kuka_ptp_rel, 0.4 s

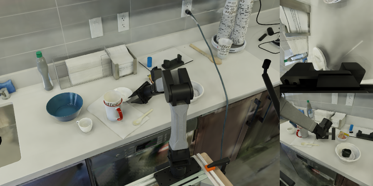R joints -15 107 60 -2 -34 60, 438 15 24, 67 40 -62, -55 -29 -79, 26. Camera -475 401 921, 68 -33 -65, -44 -90 -1

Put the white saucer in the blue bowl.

PTP_REL {A1 0.61, A2 1.56, A3 0.83, A4 0.92, A5 0.25, A6 0.90}
GRIP(26.3)
